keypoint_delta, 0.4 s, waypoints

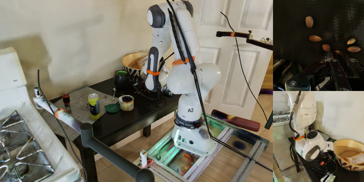R 6 844 1399, -33 85 41, -78 -1 -62, 13. Camera 859, 0 52 85, 100 0 0

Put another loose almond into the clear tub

R361393412557536410577536426
